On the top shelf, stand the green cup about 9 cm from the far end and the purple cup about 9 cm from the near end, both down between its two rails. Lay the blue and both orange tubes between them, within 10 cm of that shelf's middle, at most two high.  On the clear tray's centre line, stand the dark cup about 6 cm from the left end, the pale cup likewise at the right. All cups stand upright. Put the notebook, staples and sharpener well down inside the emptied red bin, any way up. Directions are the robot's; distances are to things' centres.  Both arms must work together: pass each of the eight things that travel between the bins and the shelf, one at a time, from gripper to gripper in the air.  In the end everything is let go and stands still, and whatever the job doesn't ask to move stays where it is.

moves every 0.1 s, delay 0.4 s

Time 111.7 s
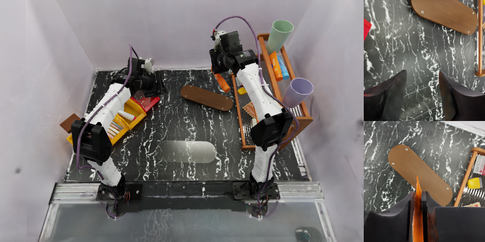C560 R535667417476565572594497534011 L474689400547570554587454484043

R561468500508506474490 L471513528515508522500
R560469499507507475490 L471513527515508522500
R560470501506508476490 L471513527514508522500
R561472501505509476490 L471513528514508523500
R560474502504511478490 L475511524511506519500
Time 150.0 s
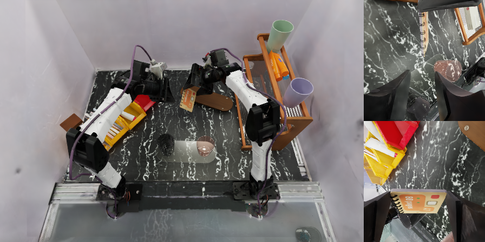C560 R506691405432566532572569511081 L486680383567564538574448457033

R489472498507498506490 L501495503
R492475499506498504490 L501498500
R497482499505499503490
R500490502
R501497502
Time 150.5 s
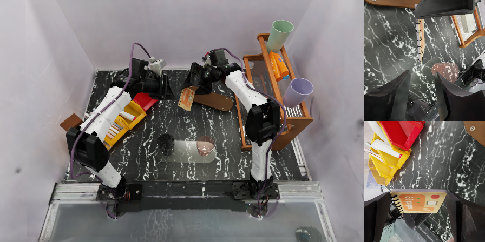C560 R504689405430563532569571511081 L487678385569561539572446457033

R502501502
R502503501
R502503501
R502503501
R502503501
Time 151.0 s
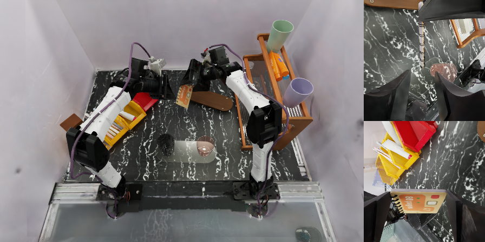C560 R502683404427559534566573516081 L487677385570560539571445457033

R502503501
R501503500
R501503500
R501503500
R501503500
R500503500
R500503500
R501502500
R501502500
R501502500 L507506507
R500502500 L514511514502499500500
R500502500 L520516517
R501502500 L524519518
R501502500 L524519513501500500500
R501502500 L522519509500501501500
R500502500 L515515506
R500502500 L510510504
R500502500 L507504502
